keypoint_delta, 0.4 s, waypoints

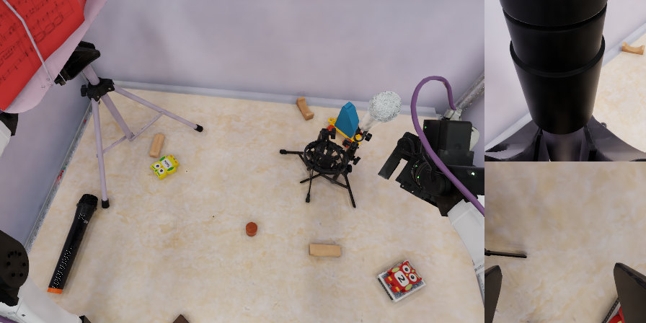R 369 611 299, 37 76 53, 82 0 -58, 85. L -303 426 498, 76 -1 64, 64 5 -76, 17. Camera 797, 0 87 49, 100 0 0

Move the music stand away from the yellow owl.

R500500500496500503503500498 L501511496489506512511509487
